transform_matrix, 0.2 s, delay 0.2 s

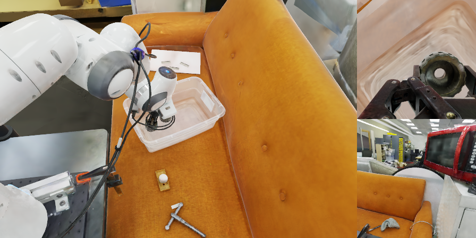R 319 496 48, -25 6 -97, 29 96 -1, 61. Camera 360 -199 984, 7 60 -79, 99 -12 0
matrix: -0.924 0.291 -0.247 0.319 0.285 0.957 0.061 0.496 0.254 -0.014 -0.967 0.048; gripper: 0.061

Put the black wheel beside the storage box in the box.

matrix: -0.932 0.263 -0.250 0.318 0.255 0.965 0.064 0.502 0.258 -0.005 -0.966 0.040; gripper: 0.021
